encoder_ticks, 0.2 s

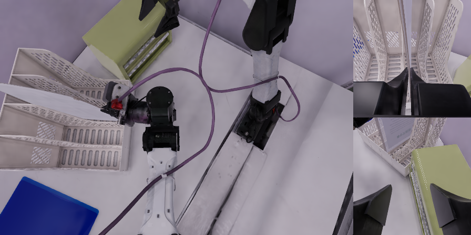R joints -18 119 117 -83 -74 -91, 439 -280 262, 31 91 -27, 95 -29 11, 68. L joints -57 117 83 26 -80 -12, 407 -3 230, 92 40 -3, 40 -91 7, 3. Camera 150 21 736, 14 -21 -97, -85 -53 -1
1848,3401,3382,1105,1203,1015,68,1404,3379,2991,2348,1138,1914,3

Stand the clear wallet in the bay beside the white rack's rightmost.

1848,3401,3382,1105,1203,1015,68,1400,3392,2967,2322,1121,1863,0
